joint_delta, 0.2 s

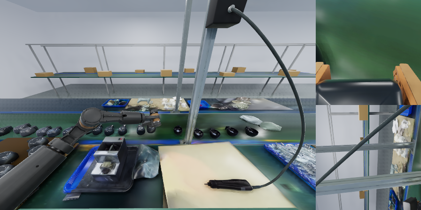R joints 158 18 114 139 109 -83 -37, 155 -496 490, 99 0 -15, -15 0 -99, 72. L joints -14 109 44 -50 -94 61 -95, 664 78 79, 56 19 -81, 36 -93 2, 32. Base. Camera 51 0 597, 88 0 -47, 0 -100 0

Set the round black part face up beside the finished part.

L500434448448438468527468
